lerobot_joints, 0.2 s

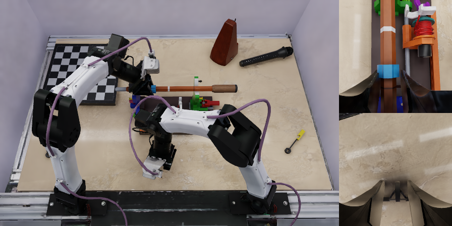R joints 59 118 82 -63 -27 -108, 142 22 17, -46 11 -88, 25 97 -1, 34. L joints -19 112 93 -48 50 59, 374 57 140, -1 -81 -59, -100 0 3, 27. Camera -165 -13 957, 48 1 -88, 0 -100 -1
{"right_j1.pos": 59.2, "right_j2.pos": 117.7, "right_j3.pos": 82.4, "right_j4.pos": -63.4, "right_j5.pos": -26.6, "right_j6.pos": -108.5, "right_grip.pos": 39, "left_j1.pos": -19.4, "left_j2.pos": 111.9, "left_j3.pos": 92.7, "left_j4.pos": -47.7, "left_j5.pos": 50.2, "left_j6.pos": 59.2, "left_grip.pos": 31}

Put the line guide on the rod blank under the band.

{"right_j1.pos": 59.4, "right_j2.pos": 117.7, "right_j3.pos": 82.3, "right_j4.pos": -62.8, "right_j5.pos": -26.3, "right_j6.pos": -108.2, "right_grip.pos": 0, "left_j1.pos": -19.1, "left_j2.pos": 112.2, "left_j3.pos": 93.2, "left_j4.pos": -48.5, "left_j5.pos": 50.2, "left_j6.pos": 60.1, "left_grip.pos": 18}
